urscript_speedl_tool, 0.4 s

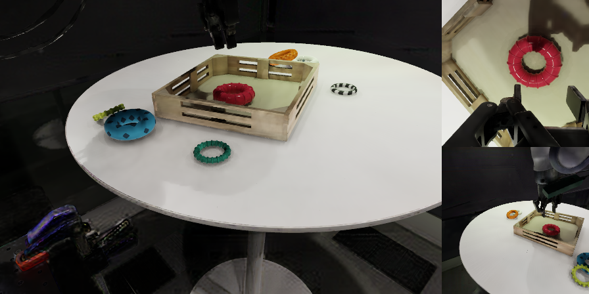R 1 167 679, 19 97 -17, -46 24 86, 52. Camera 291, -2 54 84, 100 4 0

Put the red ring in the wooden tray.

speedl(in_tool([0.000, 0.000, -0.001, 0.00, 0.00, 0.00]), a=5)
rq_move(103)
